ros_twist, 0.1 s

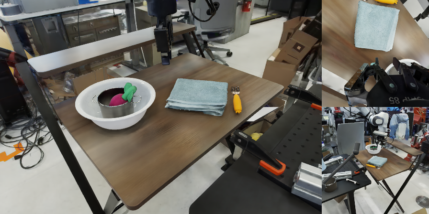R 627 83 134, -14 2 -99, -67 74 11, 46. Camera 206 452 368, 63 -51 -58, -65 -76 -3

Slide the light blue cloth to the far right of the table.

twist: {linear: {x: -0.038, y: -0.226, z: -0.024}, angular: {x: 0.20, y: -0.04, z: -0.36}}
gripper: {position: 0.046}
